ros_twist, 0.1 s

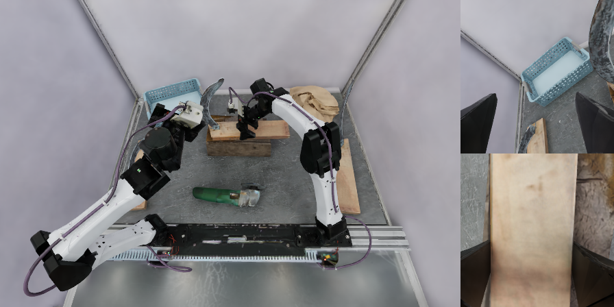R 423 -6 117, 0 70 -71, 100 1 0, 80. L 305 203 366, 100 0 0, 0 -82 -57, 86. Camera -113 13 855, 49 3 -87, 1 -100 -3

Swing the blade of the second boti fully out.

right_twist: {linear: {x: -0.001, y: 0.003, z: 0.007}, angular: {x: -0.01, y: -0.01, z: 0.05}}
right_gripper: {position: 0.040}
left_twist: {linear: {x: 0.000, y: 0.000, z: 0.000}, angular: {x: 0.00, y: 0.00, z: 0.00}}
left_gripper: {position: 0.086}
